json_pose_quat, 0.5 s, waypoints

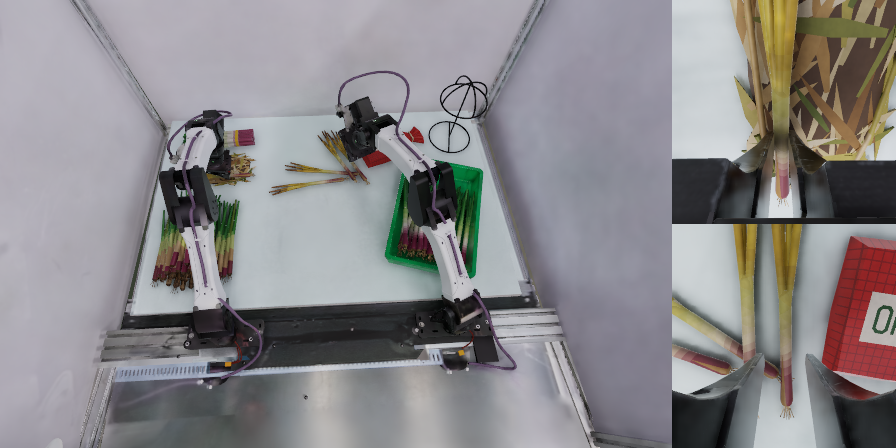R 538 -73 61, 49 26 -83, 47 -88 0, 34. L 511 355 23, 11 31 -95, 99 1 12, 12. Camera -169 13 963, 45 -1 -89, -5 -100 -1
{"right": {"position": [0.538, -0.073, 0.061], "rotation": [0.070, -0.930, -0.229, -0.279], "gripper": 0.034}, "left": {"position": [0.511, 0.355, 0.023], "rotation": [0.069, -0.689, -0.706, -0.149], "gripper": 0.012}}

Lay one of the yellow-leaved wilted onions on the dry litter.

{"right": {"position": [0.539, -0.072, 0.062], "rotation": [0.071, -0.929, -0.229, -0.282]}, "left": {"position": [0.509, 0.351, 0.028], "rotation": [0.064, -0.692, -0.704, -0.147], "gripper": 0.010}}
